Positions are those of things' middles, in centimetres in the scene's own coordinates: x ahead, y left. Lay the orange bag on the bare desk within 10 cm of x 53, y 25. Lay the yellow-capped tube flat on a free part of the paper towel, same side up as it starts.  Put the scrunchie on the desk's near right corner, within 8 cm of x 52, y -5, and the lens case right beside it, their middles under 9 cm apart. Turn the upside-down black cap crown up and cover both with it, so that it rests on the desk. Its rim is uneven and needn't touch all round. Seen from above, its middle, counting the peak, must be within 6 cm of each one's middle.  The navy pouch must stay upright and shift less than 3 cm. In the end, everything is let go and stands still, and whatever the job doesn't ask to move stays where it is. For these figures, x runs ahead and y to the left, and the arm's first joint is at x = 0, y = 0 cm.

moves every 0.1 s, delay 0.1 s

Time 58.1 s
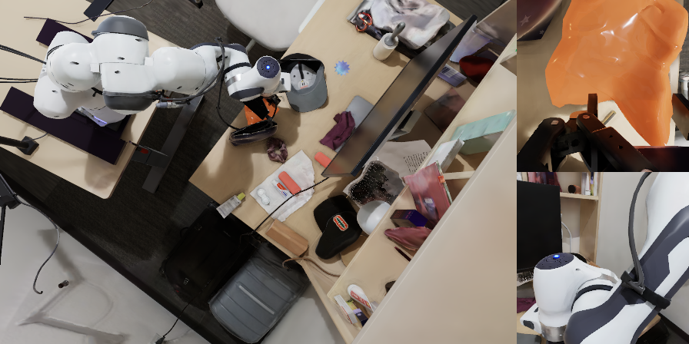C587 R508835346499600501426499567065e425691325

R500496500
R498497500
R498497499
R498497499
R498497499
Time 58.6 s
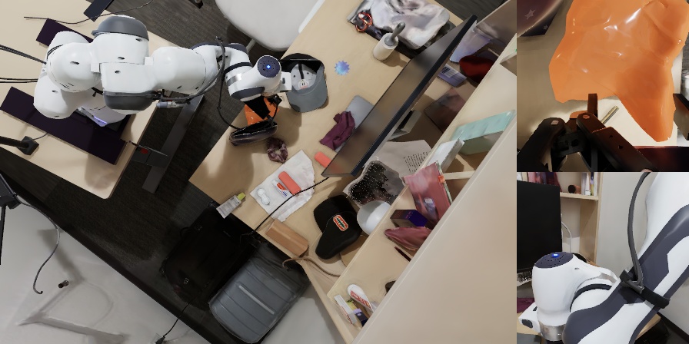C587 R509835346500600501426499567065e425691325

R498497499
R497497499
R497498499
R496499500
R496500500
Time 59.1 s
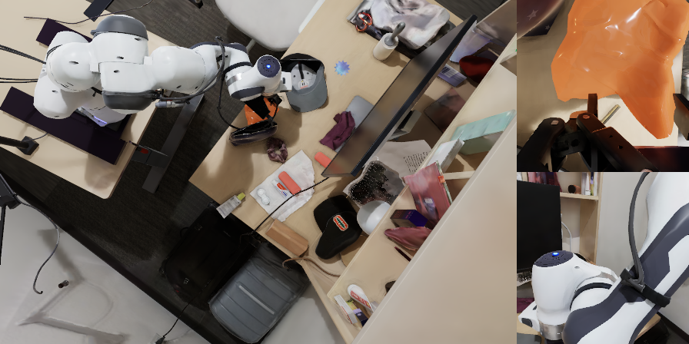C587 R509834346500600500426500568065e424691325

R497500500
hold
hold
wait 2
R501485500
R501469500
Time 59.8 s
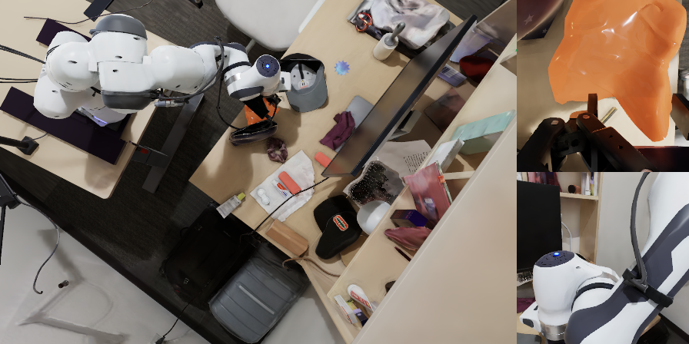C587 R508834346500600500426500568065e422689325

R499444498
R496424497
R490416485
R485417472503500501500
R479436448504500500500
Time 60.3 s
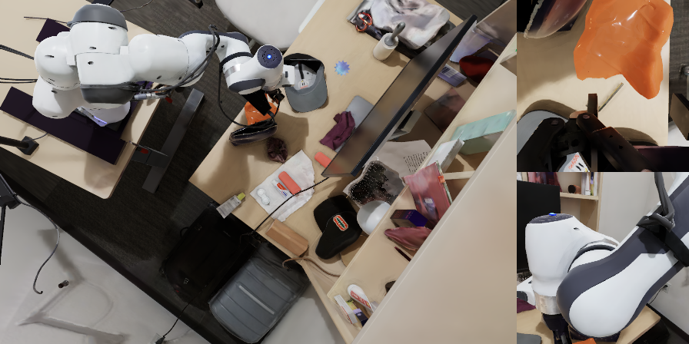C587 R511810342502600498428503569065e413679325

R475455430505500500500
R472476420506500500500
R473488420506500500500
R474498423507500499500
R476503426507500498500
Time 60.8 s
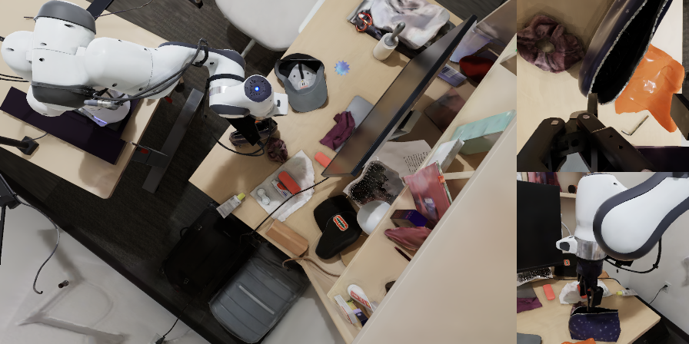C587 R502798310503600500431502572065e400670320

R477510428506500497500
R478515428506500496500
R479521430506500496500
R480526431506500495500
R482532431506500495500
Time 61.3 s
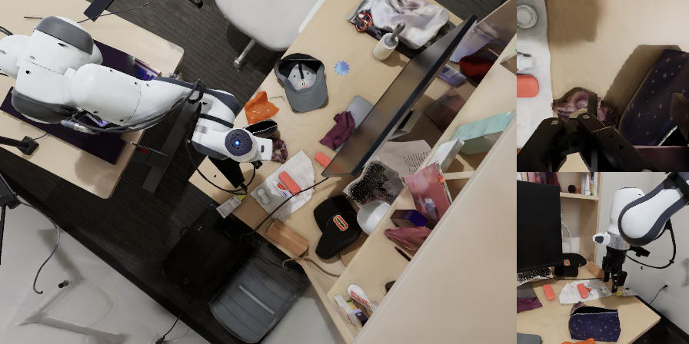C587 R492801282505600503434501575065e396670313

R483537431506500495500
R485540432507500495500
R488540432507500494500
R493537437506500494500
R496535441506500494500
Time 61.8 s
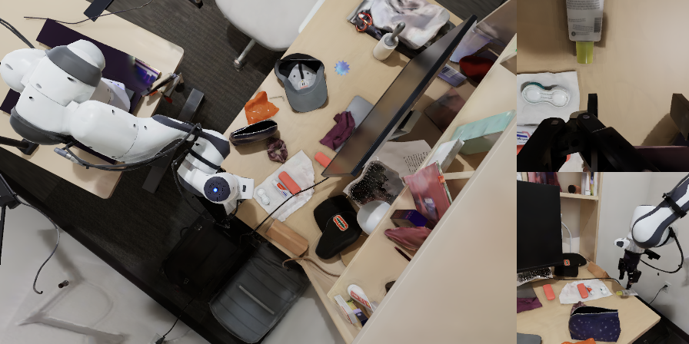C587 R479812255507600506436500577065e395675301

R502529454505500494500
R506524464505499494500
R511516479504499495500
R513511490504498496500
R514507496503498496500
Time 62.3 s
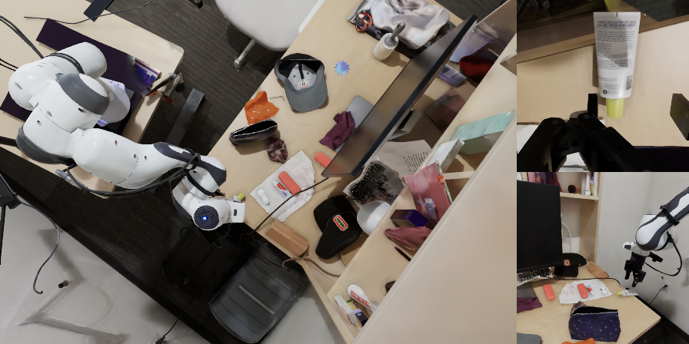C587 R474820240510599508438500578065e395681291

R514505498503498496500
R513505499503498496500
R513505499503498496500
R511505499503498497500
R508505499502499498500
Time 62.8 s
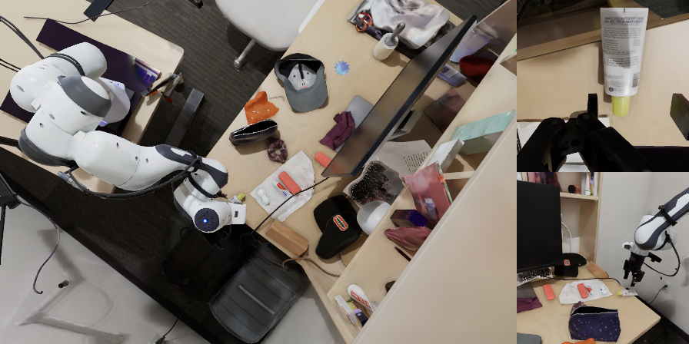C587 R477821240512599510437500578065e396683290

R504503500
hold
hold
R498498500
R498498500
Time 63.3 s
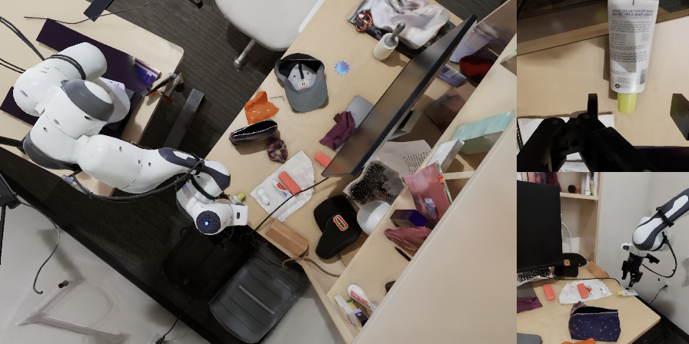C587 R478822239513599511437500578065e397685289

R498498501
R498498501
R498498501
R498498501
R498498501
R498498501
R498498501
R498498501
R498498501
R498499501
R498499502
R498500502
R498500501
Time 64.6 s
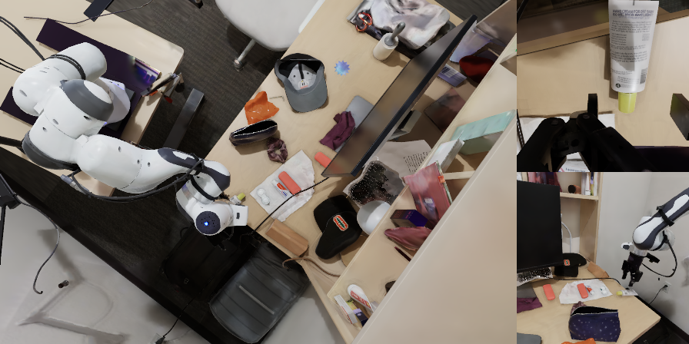C587 R478821239513599511437500578065e396684289

hold
hold
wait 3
R498520501
R495540502
R496554501
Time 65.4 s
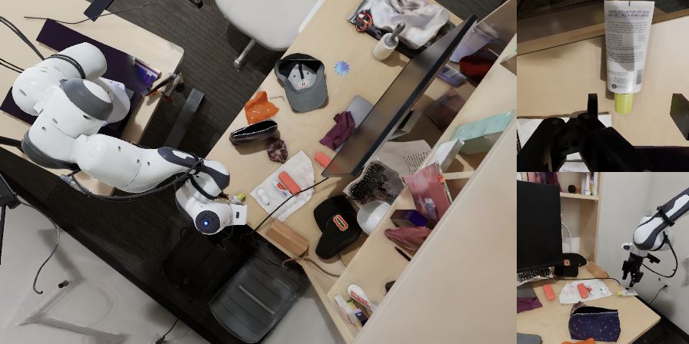C587 R477823241512599512437499578065e397685288

R499562498499501499500
R503552495
R507538493
R509519490497498499500
R510506489497498499500
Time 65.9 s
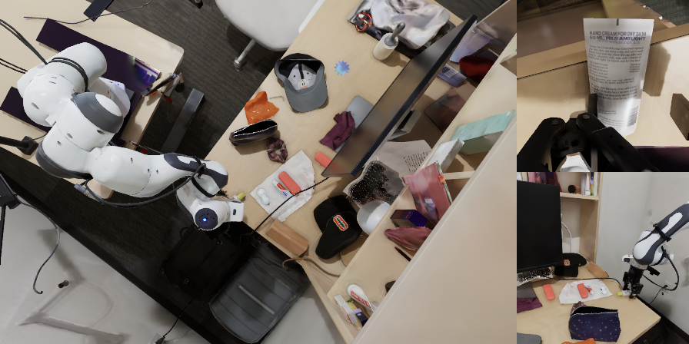C587 R474837243513598513439497579065e399691284

R509504490497498500500
R508504492497498500500
R506506493497498500500
R505506493498498500500
R505506493
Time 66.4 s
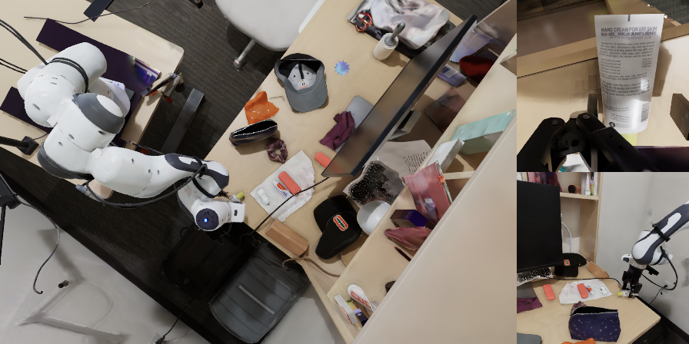C587 R476837242514598513439498579065e400692283

R505506493
R504507494498499500460
R504507496499499500460
R503506497499500500460
R503504498499500500460
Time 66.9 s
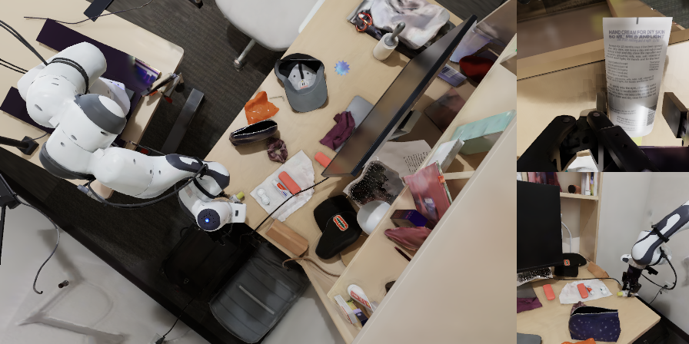C587 R476838241513599512437499578043e400693283

R502502498499500500460
R501501499500501500462
R500501500500501500462
R500501500500501500462
hold
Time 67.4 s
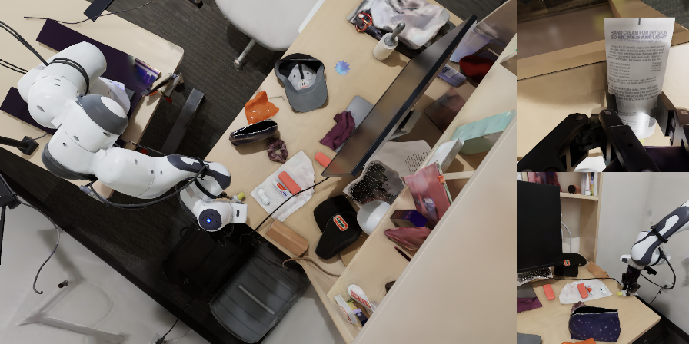C587 R477838240513599511437500577037e401694283

hold
hold
hold
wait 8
R502488503500503500490
R505475506500505500490
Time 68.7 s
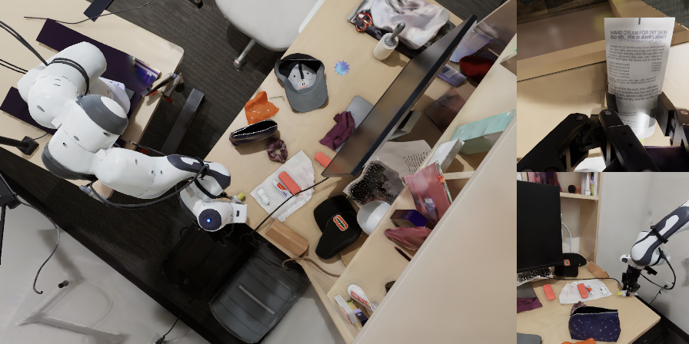C587 R477838240513599511438500578037e401693284

R522466520500515500490
R537456533500523500490
R552459547500529500490
R559465556500533499490
R559472555500534499490
